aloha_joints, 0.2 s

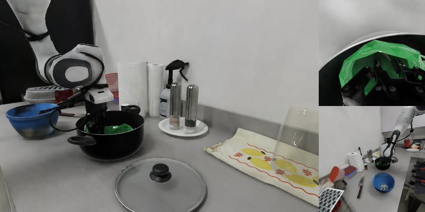R joints 5 38 -1 -123 2 164 54, 563 45 28, 4 3 -100, 77 63 5, 34. Camera 239 -596 368, 68 68 -29, 71 -70 2
[0.091, 0.662, -0.024, -2.147, 0.028, 2.858, 0.935, 0.39]

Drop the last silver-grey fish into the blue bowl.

[0.090, 0.667, -0.016, -2.151, 0.033, 2.863, 0.936, 0.38]
